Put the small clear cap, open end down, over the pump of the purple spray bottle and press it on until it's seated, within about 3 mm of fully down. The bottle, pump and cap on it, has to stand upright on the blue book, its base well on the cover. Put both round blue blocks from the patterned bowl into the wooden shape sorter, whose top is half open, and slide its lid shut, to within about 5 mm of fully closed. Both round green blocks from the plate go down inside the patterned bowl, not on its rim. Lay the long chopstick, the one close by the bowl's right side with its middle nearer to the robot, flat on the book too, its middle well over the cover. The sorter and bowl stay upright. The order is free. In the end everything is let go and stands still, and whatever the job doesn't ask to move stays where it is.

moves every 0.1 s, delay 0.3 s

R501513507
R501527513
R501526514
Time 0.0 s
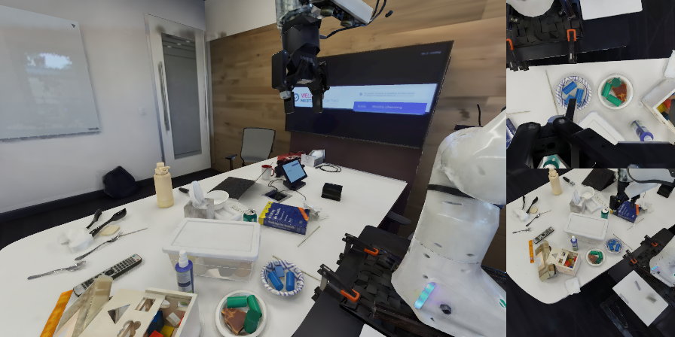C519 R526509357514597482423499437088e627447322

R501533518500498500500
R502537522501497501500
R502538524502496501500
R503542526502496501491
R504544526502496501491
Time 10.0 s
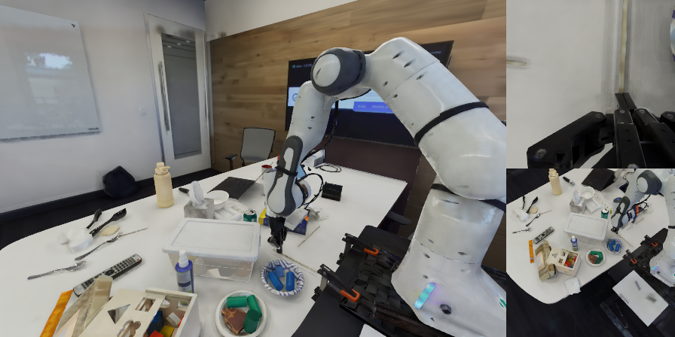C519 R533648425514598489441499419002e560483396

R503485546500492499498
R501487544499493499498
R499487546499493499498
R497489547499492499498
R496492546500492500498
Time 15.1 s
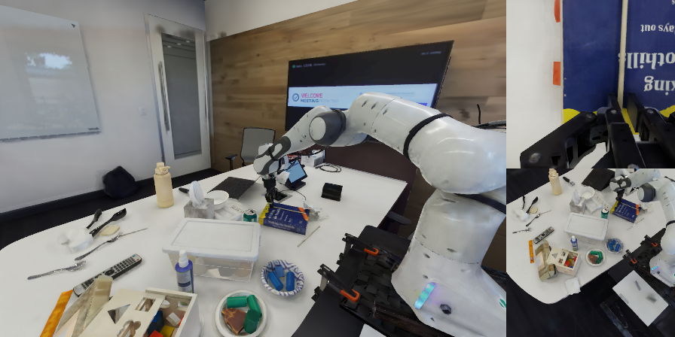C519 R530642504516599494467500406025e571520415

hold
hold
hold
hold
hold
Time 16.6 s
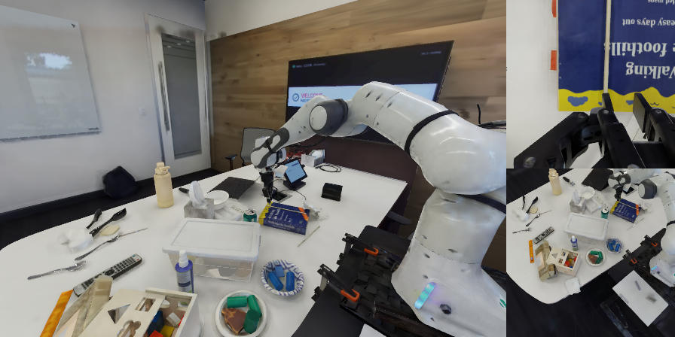C519 R524630500517598495466501406027e568509413

R484481451501506504500
R482480450501506504509
R480479449501507504509
R481480451501506504506
R480481450501506503508
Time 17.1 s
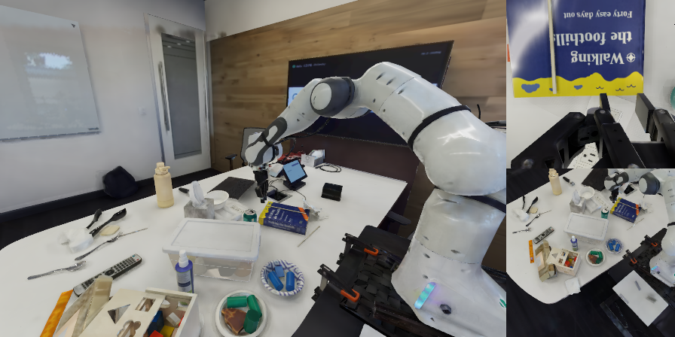C519 R516625485516599495462501408034e565496407

R479481449501506503508
R480482452501506504509
R480482451502506504511
R480483450502506504509
R482483452502506504509
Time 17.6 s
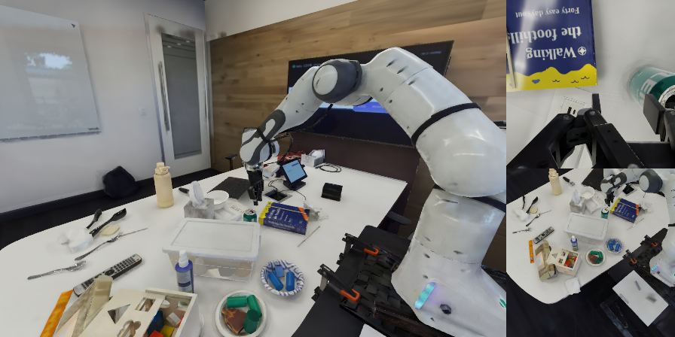C519 R507620471514599494457501410049e563487401

R480483451501506504509
R480483450501506504508
R481484453501506504506
R481485452502506504508
R480485451502506504508
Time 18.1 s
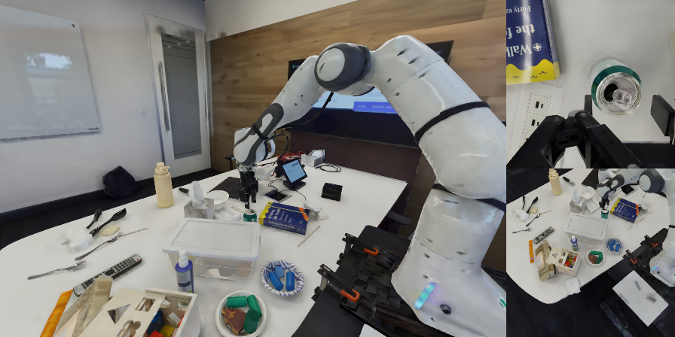C519 R499617457512599495452501412066e561481394

R482486454502506504506
R481485452501506504500
R481485452501506504500
R482486454501506504500
R482486453502506504500
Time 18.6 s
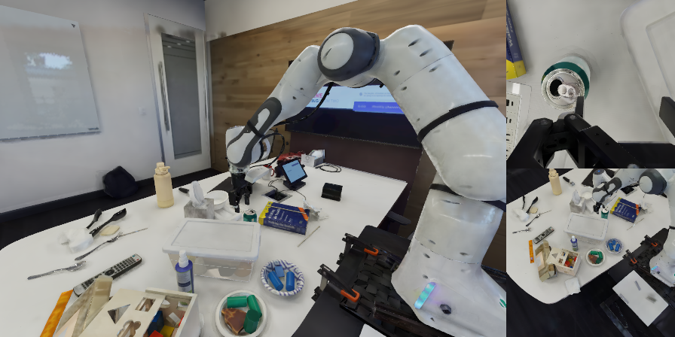C519 R490614443510599496448502415074e558476388

R481486452502506504500
R483487454501506504500
R482487453501506504500
R481487453501506504500
R483487456501506504500
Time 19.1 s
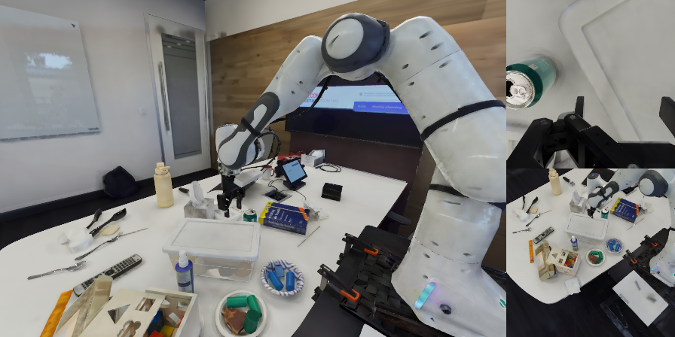C519 R481611428508600497443502418074e556473381

R482487455501506504500
R481487454501506504500
R483488456501506504500
R482488454501506504500
R482488453501506504500
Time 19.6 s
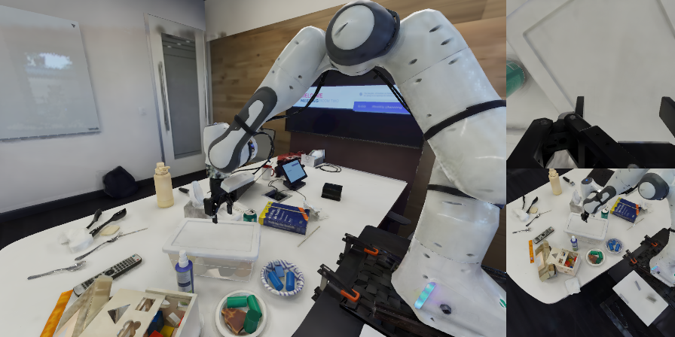C519 R472608414506600498439502421074e554470375

R484488456501506504500
R483488455501506504500
R482488455501506504500
R483489458501506503500
R482489457501505503500
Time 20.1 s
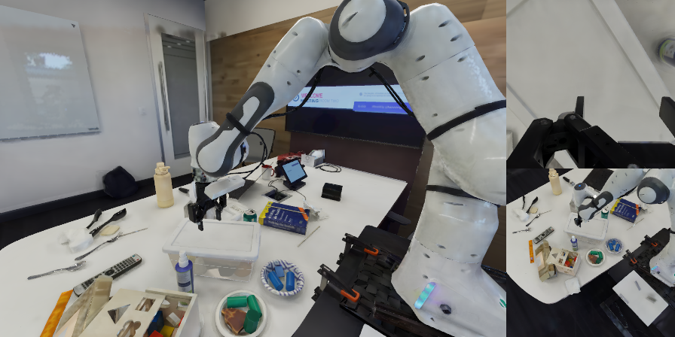C519 R464606399504600499435502424074e551469369

R481490459501505503500
R482490463501504503500
R487492472500503502500
R490495477500502502500
R492498482
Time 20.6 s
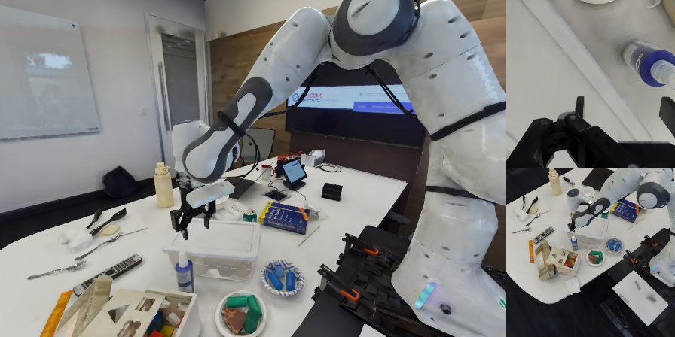C519 R456603384502600500431501427074e549469363

R493500483
R493501484
R494502484
R494502485
R495502486
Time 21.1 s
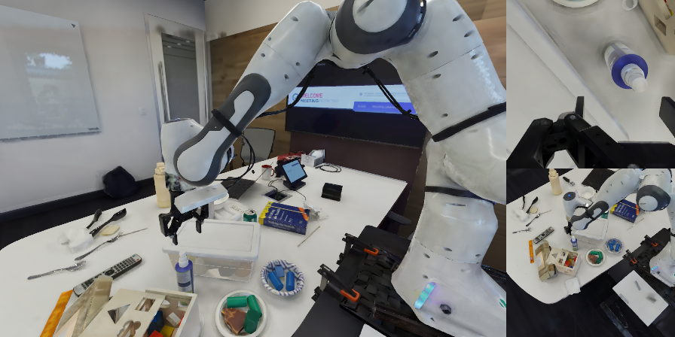C519 R452602378501600500431501428074e548469360

R495502487
R496502488
R497502490
R499501492
R500501494
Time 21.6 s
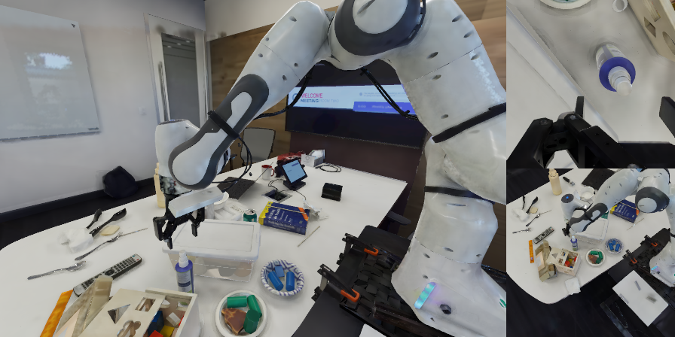C519 R450603375500600500431500428074e547470359

R501500494
R501500495
R501500495
R501500495
R502500497
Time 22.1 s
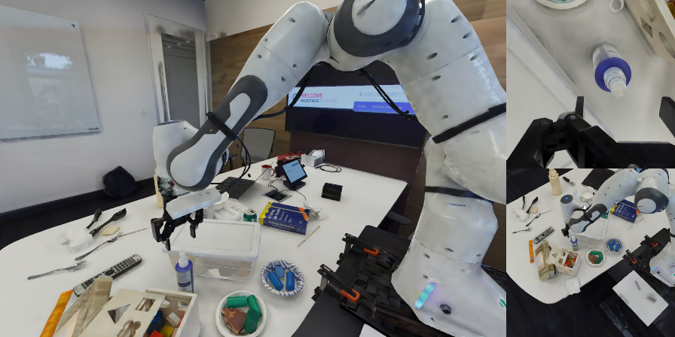C519 R450603374500600500430500428074e547470359

R502500499
R503500501
R503500502
R502500502
R502500501
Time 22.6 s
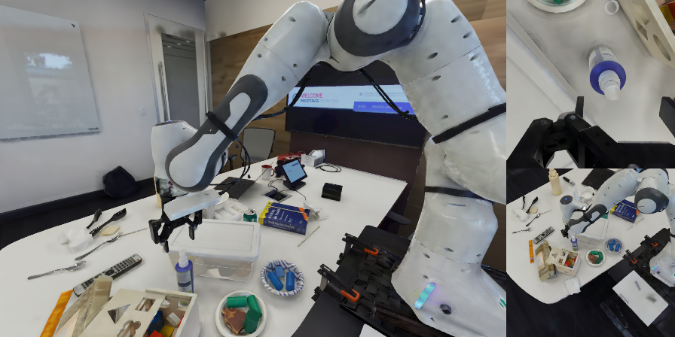C519 R449603372500600500430500429074e547470359

hold
hold
hold
hold
hold
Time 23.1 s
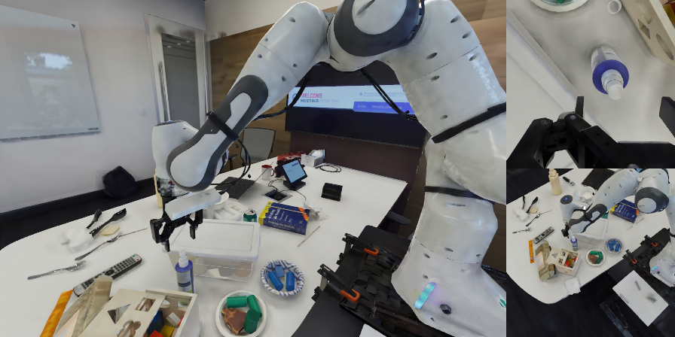C519 R450603373500600500430500429074e546471359

hold
R501514500
R501529500
R500539501
R497543502
R495540503
R493533504
R491526505
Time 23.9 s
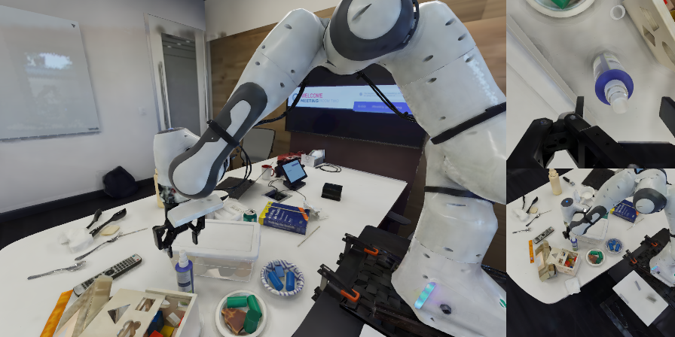C519 R452611372502600499430501428074e545473360

R489519506
R489516506
R489514506
R490514506
R490514506
